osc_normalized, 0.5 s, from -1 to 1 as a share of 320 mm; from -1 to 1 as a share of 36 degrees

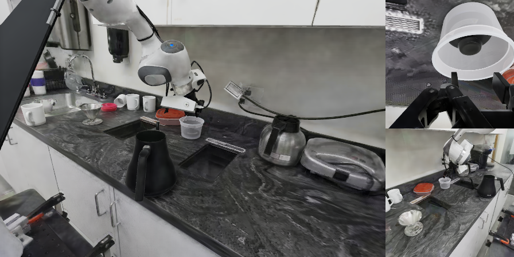R 718 -22 114, 59 12 -80, -20 98 0, 48. Camera 16 -470 380, 79 49 -38, 55 -83 7

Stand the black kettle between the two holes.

[0.000, 0.001, 0.001, 0.000, 0.000, 0.000, -0.09]
